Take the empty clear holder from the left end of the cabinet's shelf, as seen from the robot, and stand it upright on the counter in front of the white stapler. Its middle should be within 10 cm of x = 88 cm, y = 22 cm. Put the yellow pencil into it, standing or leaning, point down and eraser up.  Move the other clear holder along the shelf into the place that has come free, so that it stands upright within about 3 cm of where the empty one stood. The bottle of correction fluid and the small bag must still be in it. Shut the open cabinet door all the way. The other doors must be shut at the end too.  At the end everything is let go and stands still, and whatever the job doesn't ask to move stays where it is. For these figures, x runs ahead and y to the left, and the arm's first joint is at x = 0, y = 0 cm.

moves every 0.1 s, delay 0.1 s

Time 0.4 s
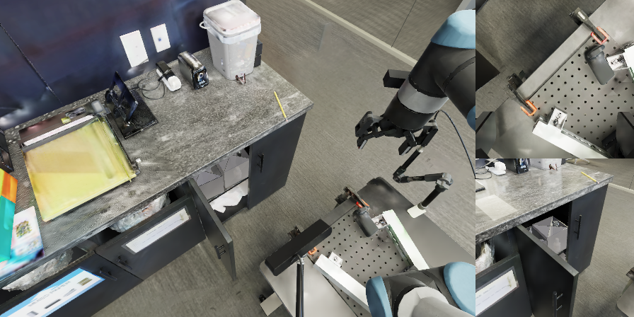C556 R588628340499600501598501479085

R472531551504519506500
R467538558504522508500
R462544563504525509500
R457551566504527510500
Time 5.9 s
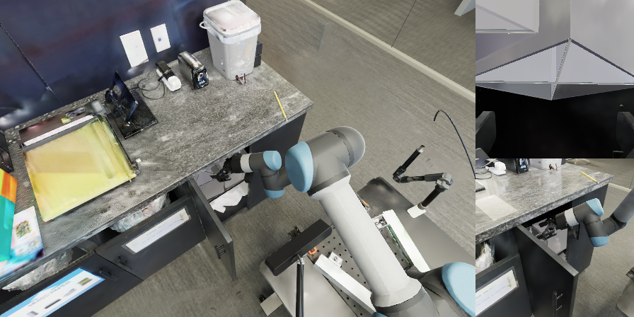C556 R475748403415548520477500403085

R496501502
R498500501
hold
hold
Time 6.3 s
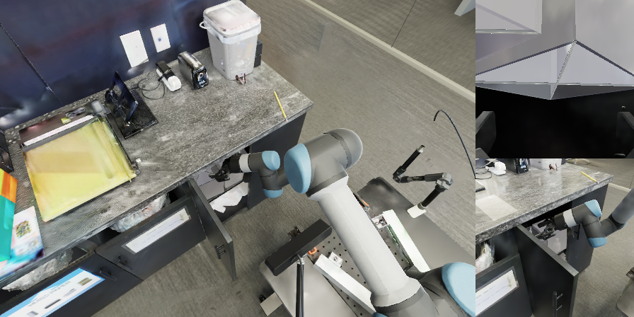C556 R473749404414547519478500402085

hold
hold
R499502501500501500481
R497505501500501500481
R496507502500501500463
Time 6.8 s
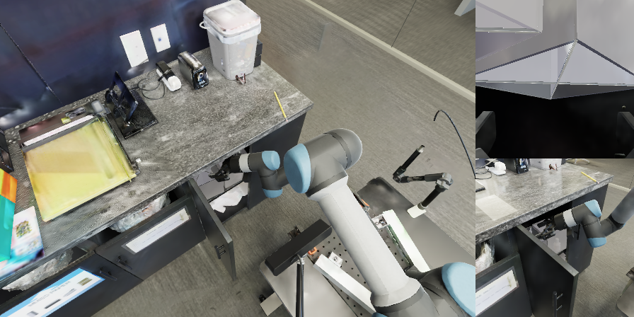C556 R473749404414547519479500402085

R495508502500500500463
R494509502500500500460
R493510502500500500465
R493513502500500500475
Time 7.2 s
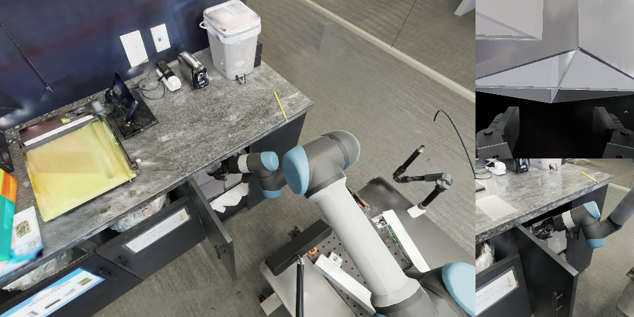C556 R472750404414547519479500402051

R492515502499500500480
R492518502499501500493
R492519502
R494516502
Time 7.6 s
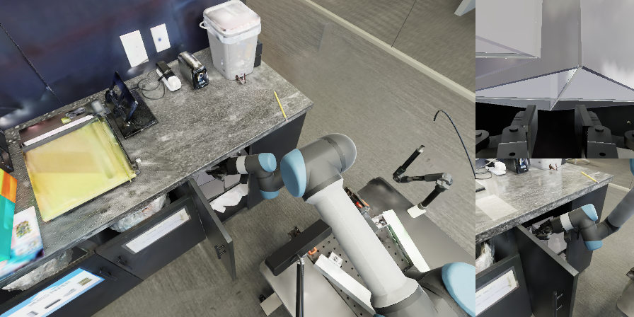C556 R470754405414547519479500402028

R496512502
R498508501500500500472
R499505501500500500472
R500503501500500500472
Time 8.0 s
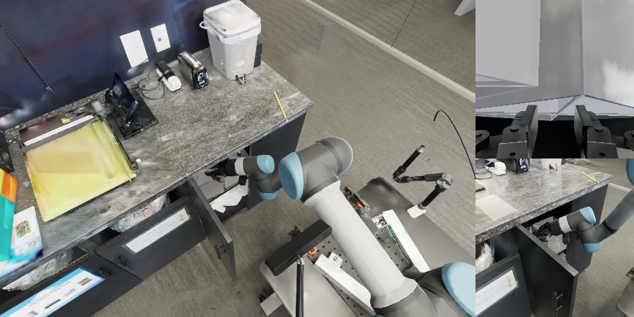C556 R469757405414547519478500402028

hold
R500501500500500500486
hold
hold
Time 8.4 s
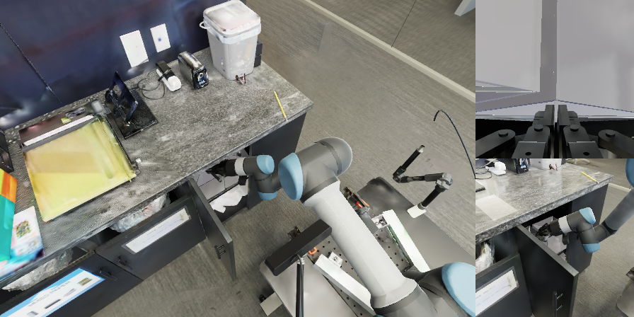C556 R469757405414547519478500402003

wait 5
R503496496500495500497
R505491491500490500497
R508489486500489500497
R510488483500490500497
R510487484500492500497
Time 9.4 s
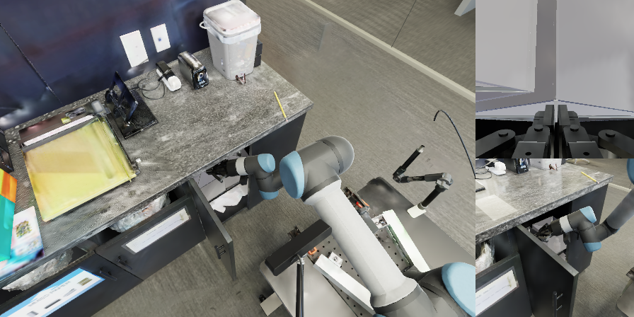C556 R470757403413547514484500401003

R511487484500495500497
R512488484500496500497
R513488484
R512489487
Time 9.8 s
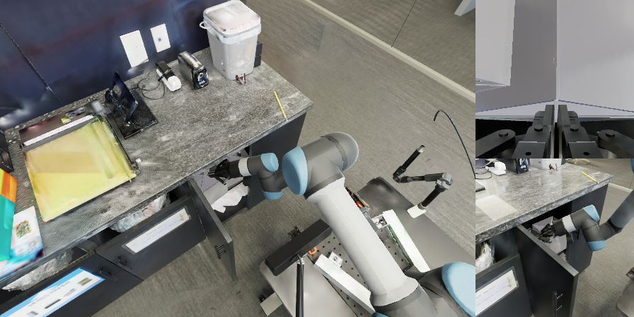C556 R473756398412548508490499401003

R512489486
R512489486
R513489485501499500497
R512490487
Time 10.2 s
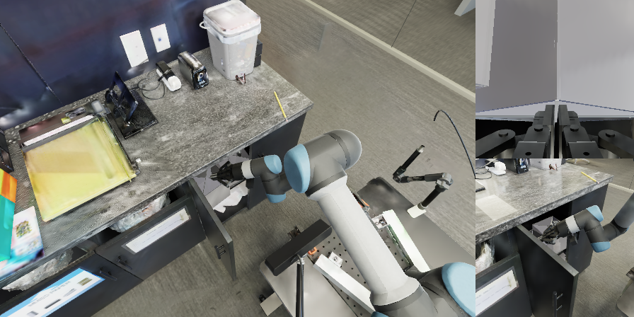C556 R475755394413548508491499400003

R513489486500499500497
R513489486
R514488485499499499497
R514488484
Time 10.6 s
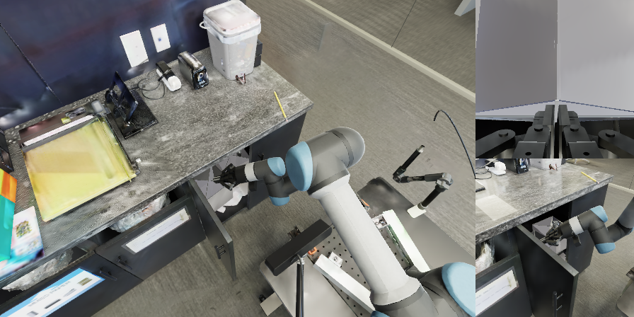C556 R479754390413548507491498400003

R513488486
R513487487497500498497
R513486487496500496497
R514484487494500495497
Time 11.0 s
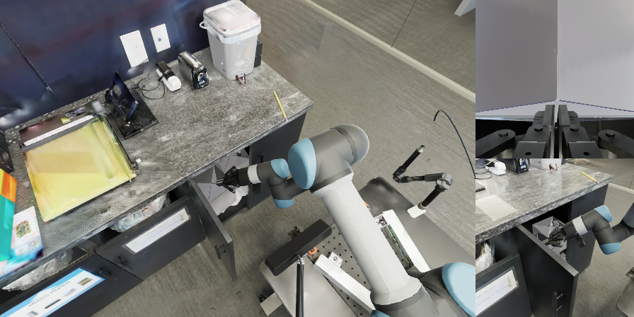C556 R482753386414550505492496400003

R514483486493500494497
R515483486492501494497
R513484488493501494497
R521476481490502491497
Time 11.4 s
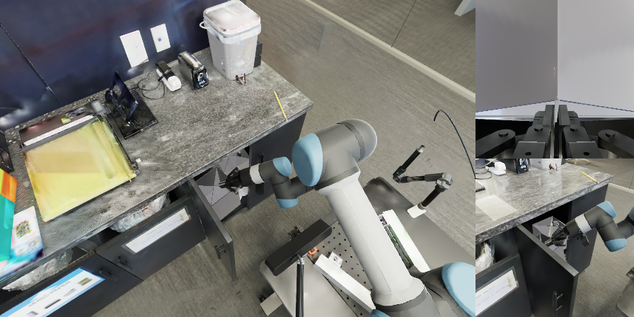C556 R485751382416554502491491401003

R528467473486502488497
R535451469488505490497
R539437466491507492497
R539425468496509496497
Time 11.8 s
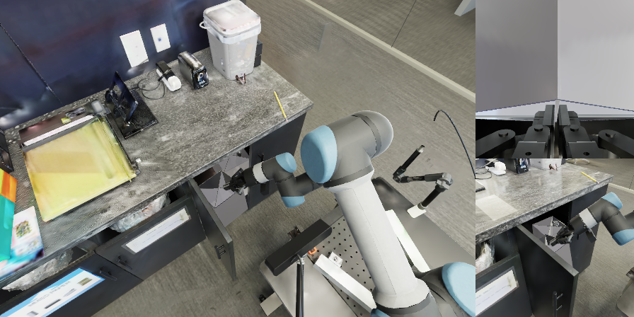C556 R491744377421561498488482402003

R530438476498507499497
R528434478501508501497
R526429481503508502497
R526420482505508503497
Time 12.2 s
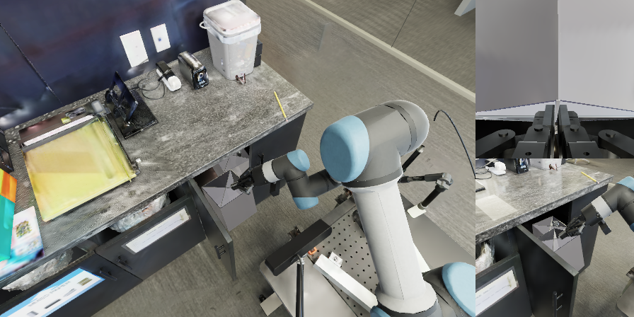C556 R499729370423563501482479404003

R524412484507507504497
R518429488506506504497
R517426490506505504497
R514423493507504504497
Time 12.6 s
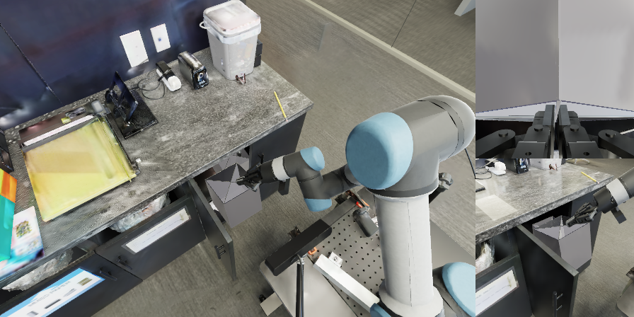C556 R505711366421561508477482404003

R512415496507503505497
R509407501508502505497
R506427502506501504497
R504424504506501504497
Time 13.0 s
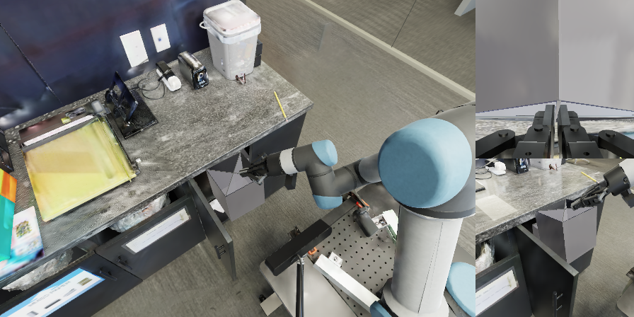C556 R508693365420558513475487404003

R502422507506500504497
R500414510506500504497
R499430510505500503497
R498425511506499503497
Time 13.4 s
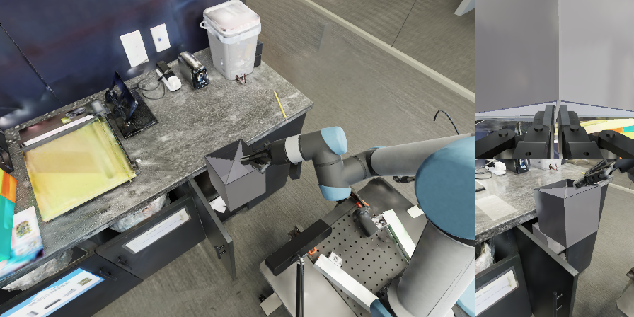C556 R508673367418555516475490404003

R498421512506499503497
R498436510505499503497
R499452507504499502497
R500469504503500502497
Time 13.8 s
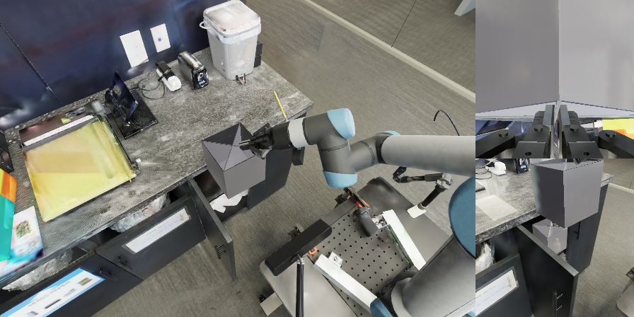C556 R507660369417553517476493403003

R500481502
R500488502
R500491501
R500493501
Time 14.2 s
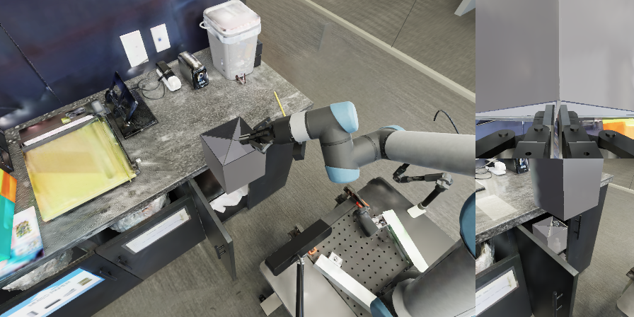C556 R507655369416552518476494403003

R500495501
R500498500
hold
hold
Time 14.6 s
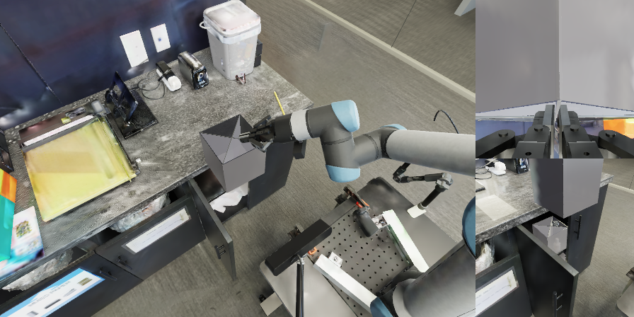C556 R507653370416551519476495403003

hold
R498501505
R492500518
R482499537501499500497
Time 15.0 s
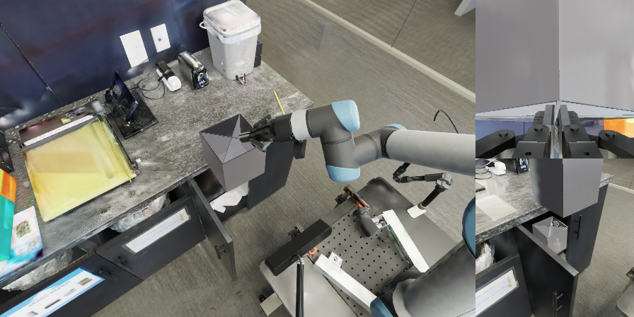C556 R507653370416551519476495403003

R470499559
R459500579502499501497
R450503593502499501497
R444508601503499501497
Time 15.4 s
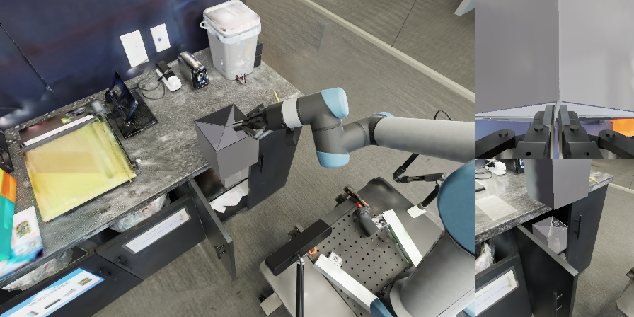C556 R501652382416550519476496403003

R442514603503499502497
R442519598503499502497
R447522587502499502497
R454523572
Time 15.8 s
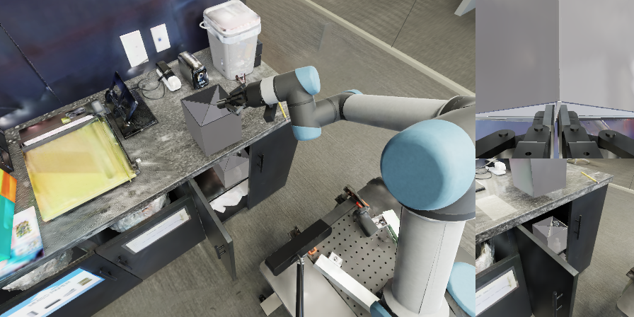C556 R488653407414548520477499403003

R465520553
R477516534
R486512519
R493509509
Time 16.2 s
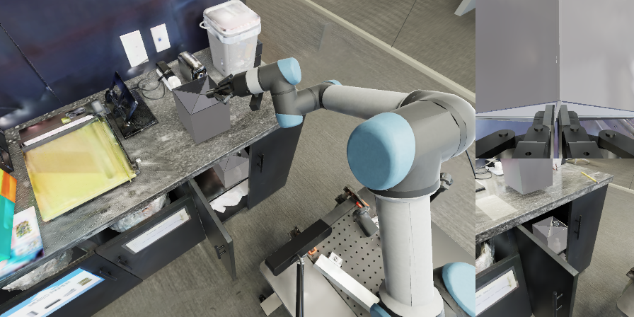C556 R478657422414546520477500403003

R496507504
R498505501
R499503499
R500501498
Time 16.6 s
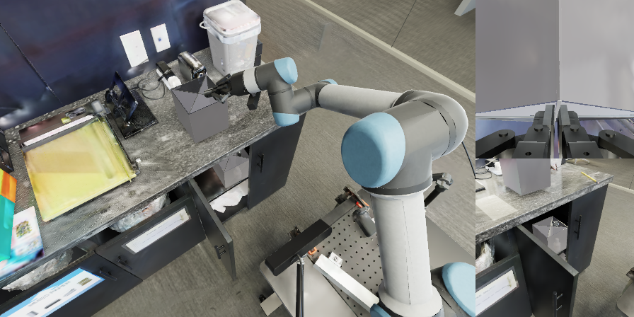C556 R477659423414547520477499403003

R501500498
R501499498
R501500498
R501500499
R501500499
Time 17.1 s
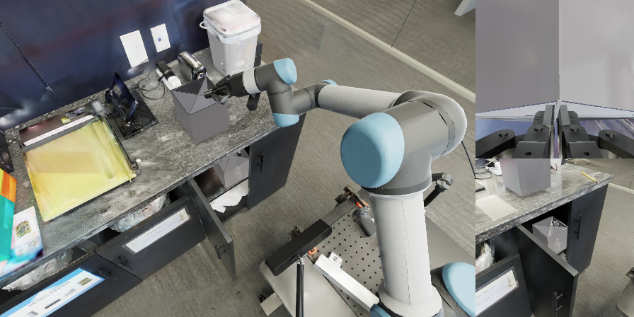C556 R477660423414547519477499403003

R501500500
R501501500
R501501500
R500502500
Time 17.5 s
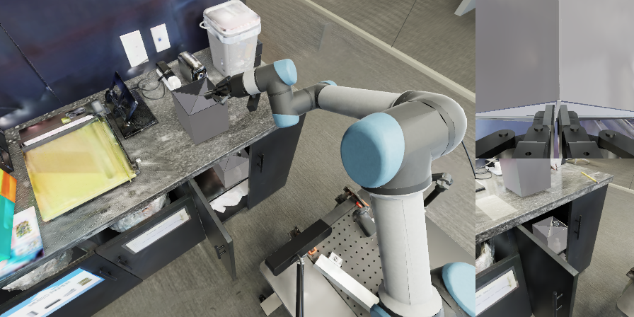C556 R477660423414547519477499403003

hold
R500503501
R500504501
R500505501
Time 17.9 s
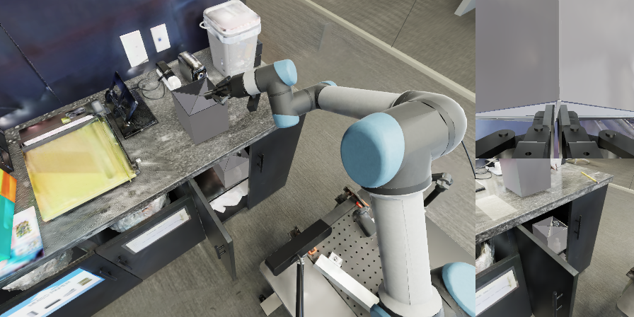C556 R477660423414547520477499403003

R500506501
R500506501
R500506501
R500506500
R500506500
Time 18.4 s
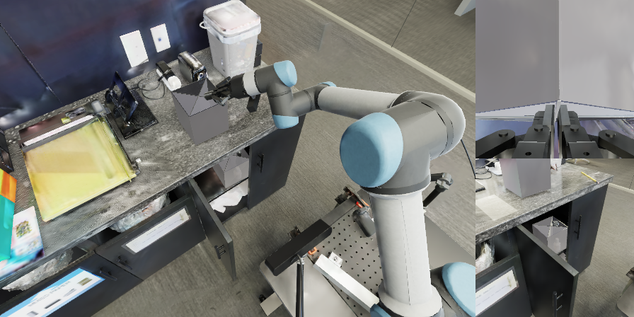C556 R477661423414547520477499403003

R500506500
R500506500
R500506501
R500506501
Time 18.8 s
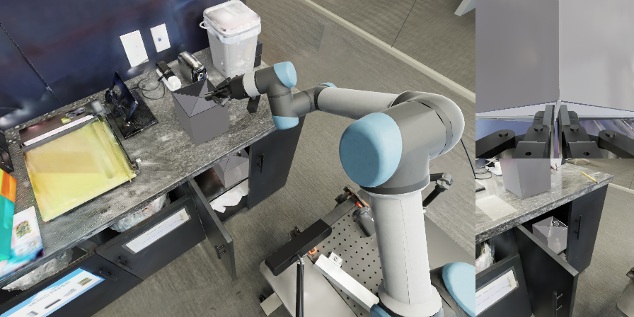C556 R477662423414547520477499403003

R500507501
R500507501
R500507500
R500507500
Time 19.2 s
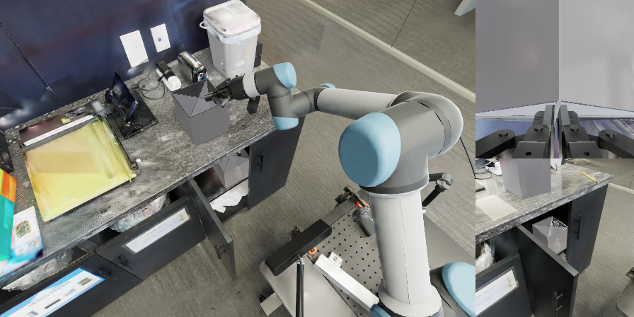C556 R477662423414547520477499403003

R500508500
R500500500
hold
hold
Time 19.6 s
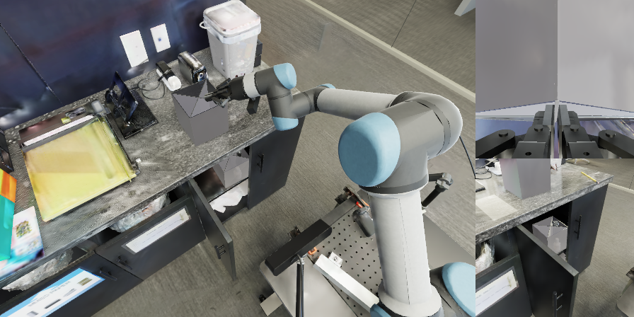C556 R477663423414547520477500403003

hold
R500500500500500500525
R500500500500500500525
R500500500500500500525
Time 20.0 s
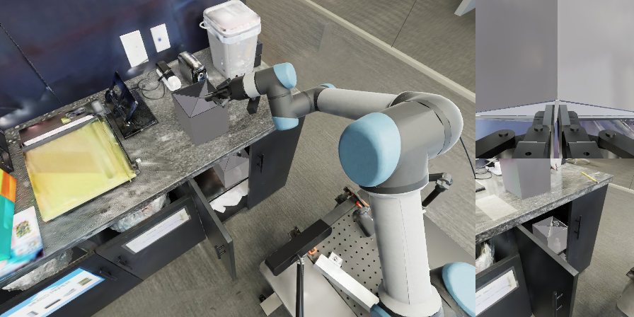C556 R477663423414547520477499403003

R500500500500500500525
R500500500500500500513
hold
hold
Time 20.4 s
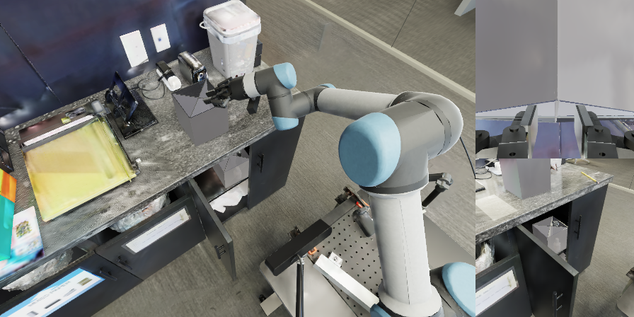C556 R477663423414547520477499403028

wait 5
R505485501501498499500
R510469501502496498500
R522461503505490495500
R533456506508485493500
R542457508511480490505
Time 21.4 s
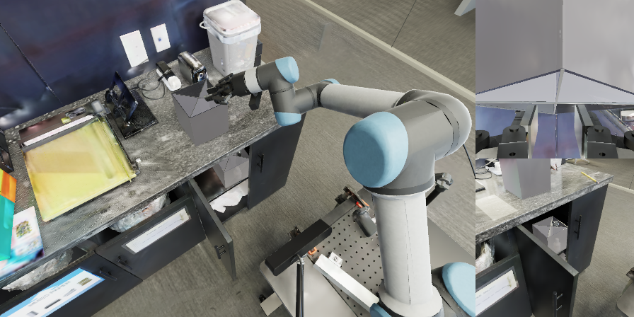C556 R479658423414549517481501402028

R548458509512477489505
R550459510513475488508
R552459510513475488508
R540468507510481491500
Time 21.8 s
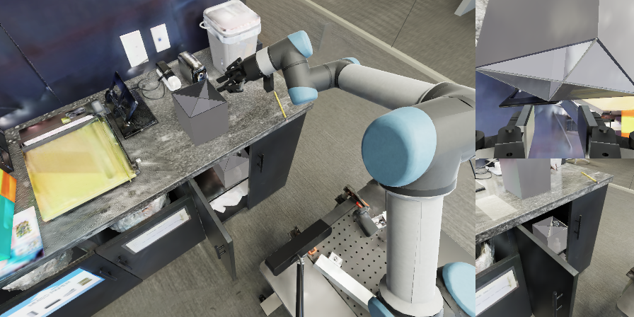C556 R491648425418557505502512401033

R528476505507487495500
R517485503504492497500
R509490502502496499500
R505494502
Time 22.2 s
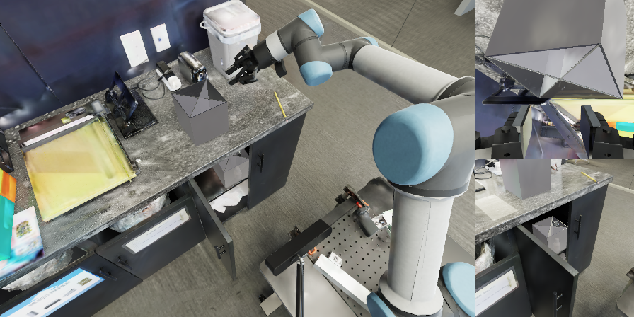C556 R498643426420560499514517402036

R502495501
R501496501
R500497501
hold
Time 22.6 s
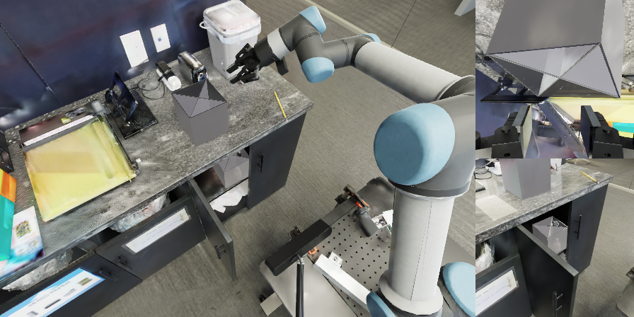C556 R498642426420560499515517403036

hold
hold
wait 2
R501503500501500500500
R502506501503499498500
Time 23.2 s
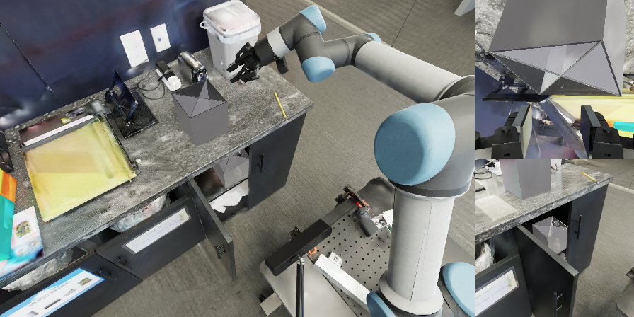C556 R498641427420560499514518403036

R505512502505497496500
R509519504508495494500
R513527506511492491500
R517535508514490489500
